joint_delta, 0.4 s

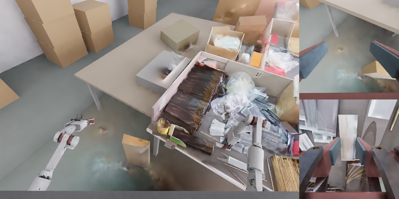R joints 117 -85 -60 -63 -9 89 81, 513 -498 43, 0 0 -100, -94 34 0, 30. L joints -81 -88 101 -103 14 46 -19, 648 411 159, 75 3 -66, 3 -100 0, 78. Torso joints 644. Base. Camera 115 -2 955, 66 0 -75, 0 -100 0

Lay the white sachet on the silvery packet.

R409519554399548525487498 B500500502
